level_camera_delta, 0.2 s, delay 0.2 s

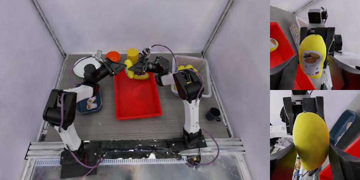R -25 697 573, -98 -17 10, -10 88 46, 56. L -70 678 579, 76 -8 64, 28 -86 -43, 58. Camera 923, 0 85 52, 100 0 0

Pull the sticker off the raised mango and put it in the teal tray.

R500500500500500500460 L502505499499501500501
